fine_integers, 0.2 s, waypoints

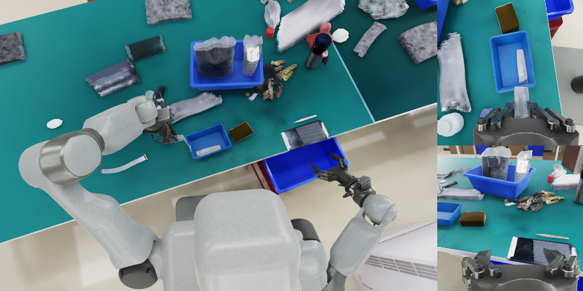R 304 -437 196, 75 35 -56, 42 -91 -1, 89. L 433 145 250, 3 -26 -96, -99 -13 0, 23. Camera 55 -4 1326, 29 -2 -96, -9 -100 -1
30402,-43678,19570,-25514,-5537,-13442,8940,43331,14474,25038,22164,-19449,2975,2251

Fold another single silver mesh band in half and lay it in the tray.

30402,-43678,19570,-25514,-5537,-13441,8940,45578,11630,25009,22195,-19498,2977,1244
